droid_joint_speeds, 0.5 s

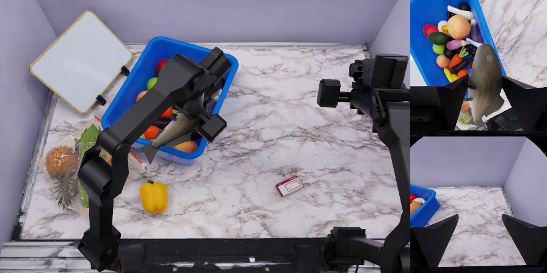R joints -2 70 74 -44 0 1, 354 -314 281, 78 -3 -63, -4 -100 0, 86. L joints -41 109 116 -87 -11 3, 311 77 211, 26 3 -97, -66 -72 -20, 53. Camera -165 41 948, 49 0 -87, 1 -100 0

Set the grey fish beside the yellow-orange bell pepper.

[0.00, 0.00, 0.00, 0.00, 0.00, 0.00, 0.00, -0.70, -0.08, -0.61, 0.21, -0.03, -0.55, 0.86]
